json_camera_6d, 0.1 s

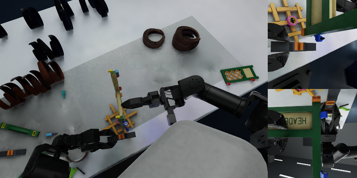R -45 75 727, -98 18 -8, 0 -38 -93, 20. L -93 236 765, 68 15 71, 19 91 -37, 26. Camera 872, 0 -38 -93
{"right": {"position": [-0.045, 0.075, 0.727], "rotation": [0.195, 0.909, -0.368, 0.002, -0.375, -0.927], "gripper": 0.020}, "left": {"position": [-0.093, 0.236, 0.765], "rotation": [0.705, -0.389, -0.593, 0.189, 0.909, -0.371], "gripper": 0.026}}

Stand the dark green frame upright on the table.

{"right": {"position": [-0.045, 0.075, 0.727], "rotation": [0.196, 0.909, -0.368, 0.003, -0.376, -0.927], "gripper": 0.000}, "left": {"position": [-0.084, 0.232, 0.765], "rotation": [0.705, -0.385, -0.595, 0.187, 0.911, -0.367], "gripper": 0.000}}
